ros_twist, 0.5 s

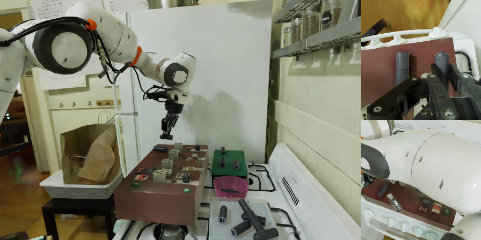R 570 333 171, -24 23 -94, 69 73 1, 21. Camera 278 -530 420, 38 90 -20, 92 -39 -4

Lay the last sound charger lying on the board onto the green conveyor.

twist: {linear: {x: -0.001, y: 0.000, z: -0.001}, angular: {x: 0.00, y: 0.00, z: 0.00}}
gripper: {position: 0.001}
